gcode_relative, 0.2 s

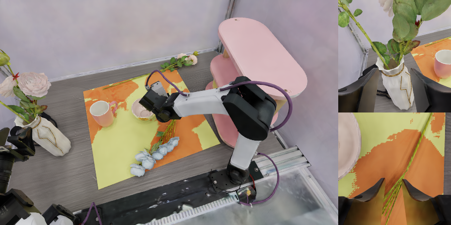R 329 -130 62, 70 -21 -68, 5 -94 34, 28. L 238 343 285, 99 -14 10, -11 -97 -20, 49. Camera -124 -3 736, 55 -15 -82, -28 -96 0

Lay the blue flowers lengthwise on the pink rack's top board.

T1 G91 G1 X3.6 Y-11.3 Z-6.1 A3.0 B-4.2 C-6.1 S28.1
T2 G91 G1 X0.0 Y0.0 Z0.0 A0.0 B0.0 C0.0 S50.0
